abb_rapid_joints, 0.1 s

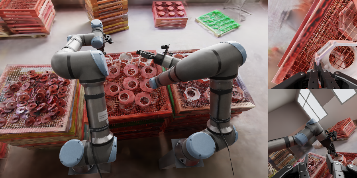R joints -70 -125 -117 62 132 37, 579 -51 280, 48 88 0, 70 -38 -61, 42. L joints -86 -136 -68 -65 94 59, 780 244 54, 3 7 -100, -82 -57 -6, 5. Camera -123 26 954, 53 -3 -85, -6 -100 0
T_ROB_R: MoveAbsJ [-70.2,-125.0,-116.5,61.5,131.9,37.1], vmax, fine, tool0;
T_ROB_R: g_MoveTo 42.2;
T_ROB_L: MoveAbsJ [-85.7,-135.6,-67.6,-64.6,94.1,58.8], vmax, fine, tool0;
T_ROB_L: g_MoveTo 4.9;

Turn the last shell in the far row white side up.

T_ROB_R: g_MoveTo 42.4;
T_ROB_L: MoveAbsJ [-85.7,-135.7,-67.9,-64.4,94.0,58.8], vmax, fine, tool0;
T_ROB_L: g_MoveTo 0.0;
